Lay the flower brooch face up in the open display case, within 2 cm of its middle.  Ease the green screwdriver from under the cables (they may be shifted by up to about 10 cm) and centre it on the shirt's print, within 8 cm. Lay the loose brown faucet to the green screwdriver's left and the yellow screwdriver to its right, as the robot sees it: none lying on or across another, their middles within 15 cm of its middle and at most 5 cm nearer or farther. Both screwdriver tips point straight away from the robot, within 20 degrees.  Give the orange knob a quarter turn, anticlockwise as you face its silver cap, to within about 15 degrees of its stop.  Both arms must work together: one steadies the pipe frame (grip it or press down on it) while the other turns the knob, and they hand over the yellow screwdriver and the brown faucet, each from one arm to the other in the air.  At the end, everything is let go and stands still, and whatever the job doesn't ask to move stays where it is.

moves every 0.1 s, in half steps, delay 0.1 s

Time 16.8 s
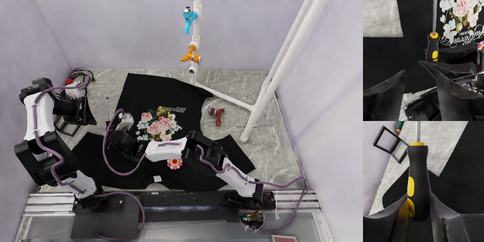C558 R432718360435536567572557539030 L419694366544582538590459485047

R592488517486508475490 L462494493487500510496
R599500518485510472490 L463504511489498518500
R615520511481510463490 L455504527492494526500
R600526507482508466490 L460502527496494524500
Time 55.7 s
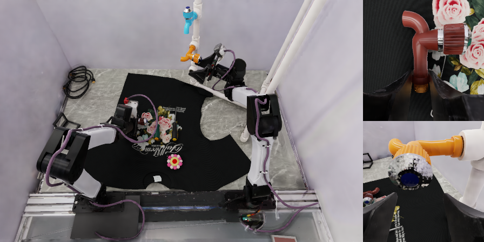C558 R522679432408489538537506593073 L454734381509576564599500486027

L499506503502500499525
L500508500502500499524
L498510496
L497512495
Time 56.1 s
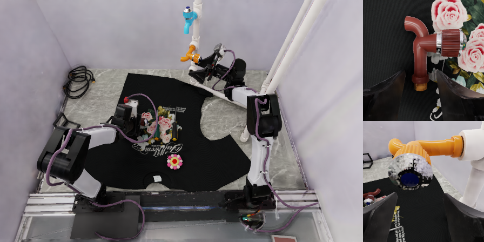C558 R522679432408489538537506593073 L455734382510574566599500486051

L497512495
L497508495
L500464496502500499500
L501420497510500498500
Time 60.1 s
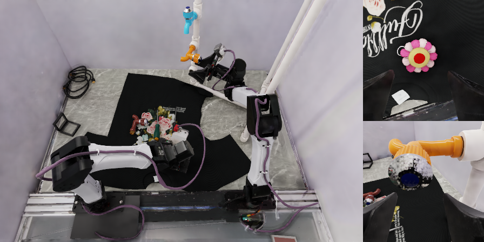C558 R522679432408489538537506593073 L506723338520582553594498467086

L493500499
L491502500
L491502500
L491502500
L493500499
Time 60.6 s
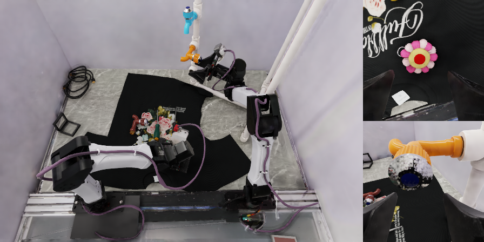C558 R522679432408489538537506593073 L506723338520582554594498467086

L495500498
L495500498
L496500500
L497500499
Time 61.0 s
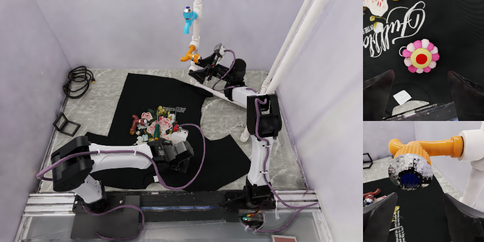C558 R522679432408489538537506593073 L505723338519582554595500467086

hold
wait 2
L499522507498502501500
L497546512499502503500
L503564516496504502500
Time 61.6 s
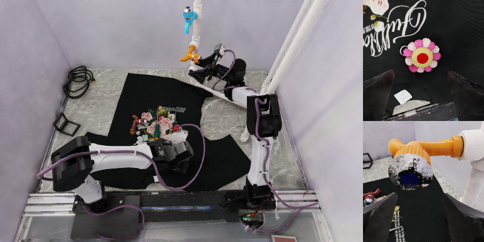C558 R522679432408489538537506593073 L504724338518583554594501467086

L511572519
L522554519499504494500
L529534515499504489500
L526518512499504489500
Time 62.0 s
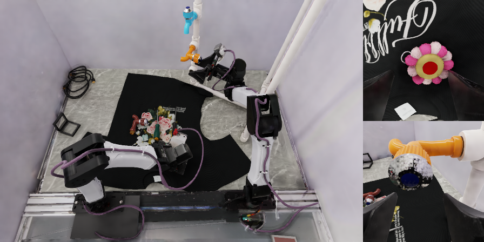C558 R522679432408489538537506593073 L502735340514584552594505467086

L524510509499502489500
L518510505498502492500
L514510502497502495500
L512510501497502495460
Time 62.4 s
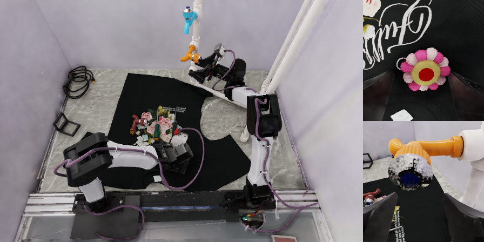C558 R522679432408489538537506593073 L504736341516583553594503467086

L509508500497502495460
L508508498497502497460
L504508500497502497460
L504508500498502496460
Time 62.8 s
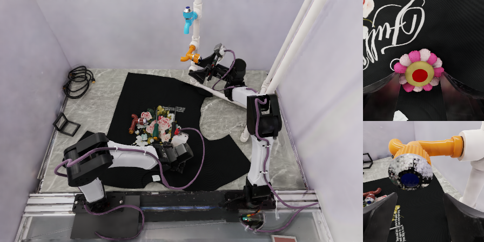C558 R522679432408489538537506593073 L505736341518583553594502466060

L504508500499502498460
L516468506500502491490
L527428510504502485490
L526418508504502485490
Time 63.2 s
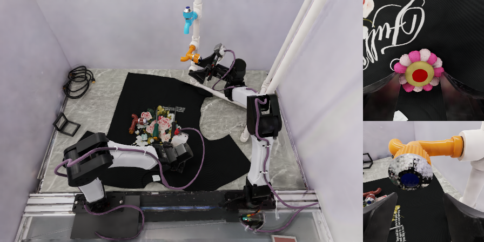C558 R522679432408489538537506593073 L505736341518583553594501466060

L526410508504502485490
L523374507506500484490
L519346507506500484490
L491350515507490486490
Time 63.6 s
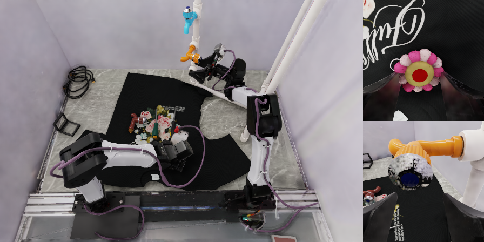C558 R522679432408489538537506593073 L505730341518584551594501466060

L462370522507480486490
L441408521505476491490
L417454521500470500490
L410478520499466503490
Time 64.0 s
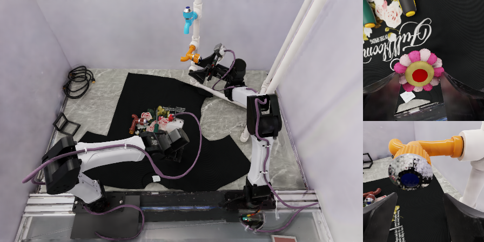C558 R522679432408489538537506593073 L501714345519581555596496472060

L403490523499462503490
L423490514501470502490
L427488514503472501490
L426488517504470500490
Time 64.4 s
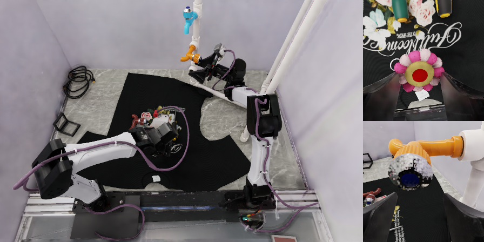C558 R522679432408489538537506593073 L489715348508583555599498488060

L409492522504466500490
L425488519504470500490
L427486518504472500490
L428488520504472500490
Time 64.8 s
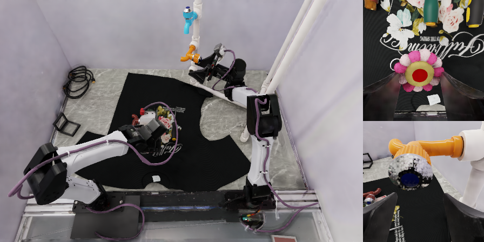C558 R522679432408489538537506593073 L477716351499583555600499502060

L411492521503466501490
L431490517504472500490
L432484516504474500490
L429484518504474500490
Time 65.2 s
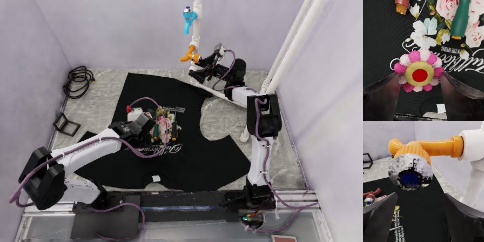C558 R522679432408489538537506593073 L466717355490583554599500517060

L413482521504468500490
L432484514504476500490
L437484512504478500490
L433486513503478501490
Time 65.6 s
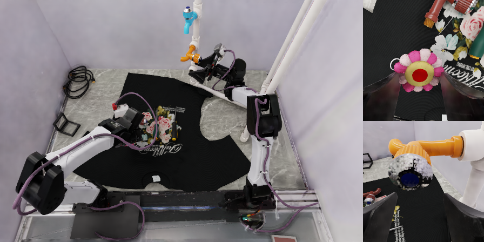C558 R522679432408489538537506593073 L455716359482583553594500533060

L416484519503472501490
L436484514503480501490
L443484515504482500490
L442482518504482498490
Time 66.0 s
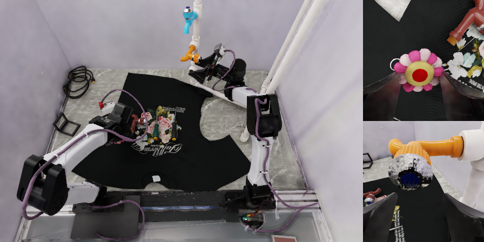C558 R522679432408489538537506593073 L443717361473583549588502547060

L426482525505476497490
L442482522505480497490
L449482528506482499490
L449482532505482497490
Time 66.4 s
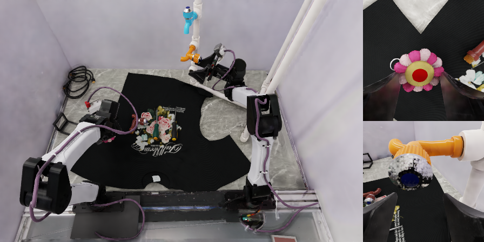C558 R522679432408489538537506593073 L431717363466583544581502559060

L433480540508476498490
L445474539510482498490
L448468544513482499490
L445468548513482499490
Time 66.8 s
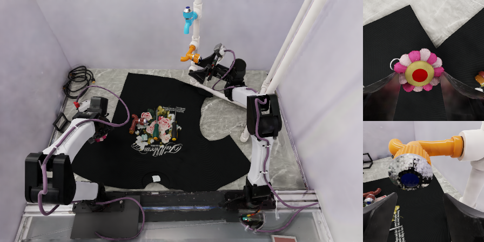C558 R522679432408489538537506593073 L421718364460584537573504569060

L430468552513474499490
L445470543511480499490
L445470543511482499490
L441470543511480499490
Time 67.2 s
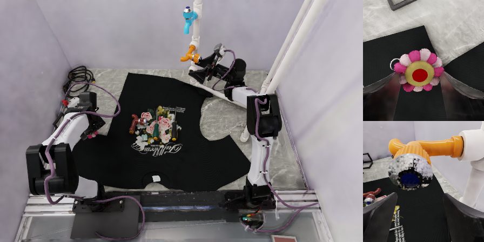C558 R522679432408489538537506593073 L411718368456584532563504578060

L423470549512472501490
L411472550512468501490
L413472549512468501490
L411470550512468503490
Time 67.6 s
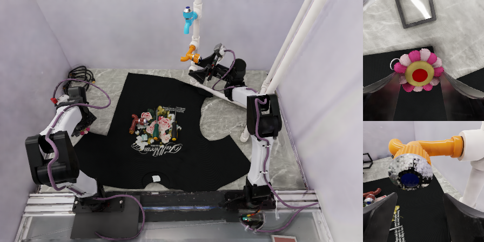C558 R522679432408489538537506593073 L400718372452584525552504585060

L418478547512470503490
L428488540511474504490
L443494533511478504490
L451492532510482507490
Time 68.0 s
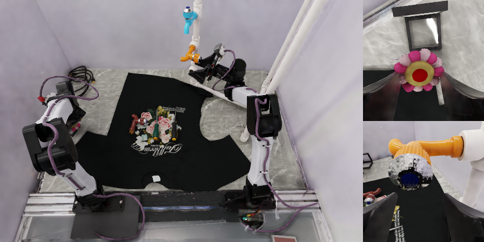C558 R522679432408489538537506593073 L388720376450585519540503592060

L461484531511486506490
L468482530512490508490
L475484527512494508490
L479486525512494508490
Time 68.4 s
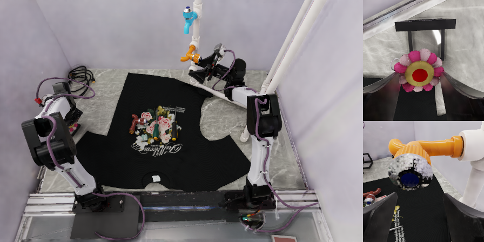C558 R522679432408489538537506593073 L384723377449585516535503594060

L481490522510496507490
L482496519507496506490
L483500515507496506490
L486500513507496506490
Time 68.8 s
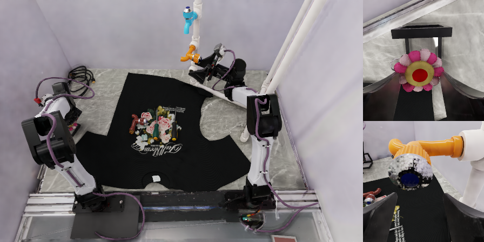C558 R522679432408489538537506593073 L382724379448584517534502594060

L487494510507496506490
L491492509504498505490
L492490506
L494490505
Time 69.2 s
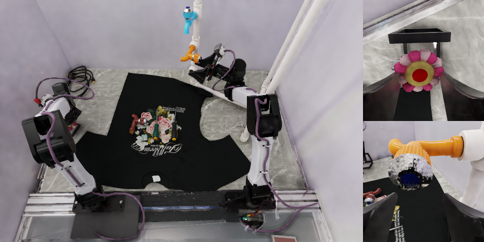C558 R522679432408489538537506593073 L381725380448583518534501594060

L494490505
L494488505
L493488503
L495490504
L495490504
L495490504
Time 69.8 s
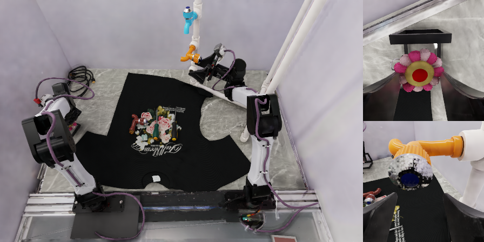C558 R522679432408489538537506593073 L381725380447583518534501594060

L498492505
L498492505
L498492505
L498492505
L498492505
L500492504
L500494504
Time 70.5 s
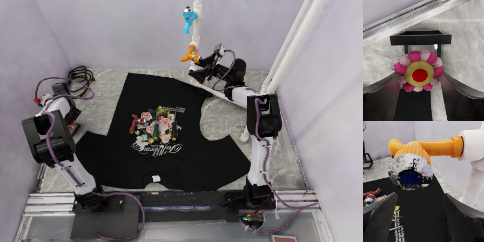C558 R522679432408489538537506593073 L381725380446583518533501594060

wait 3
L503518497
L504534494497500499490
L505540491
L505552487494500496490
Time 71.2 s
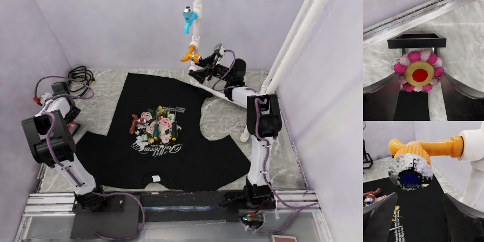C558 R522679432408489538537506593073 L380724382446581520533499594060

L506560484491500495490
L506562484491500495490
L505562482489500496490
L502558481489502496490
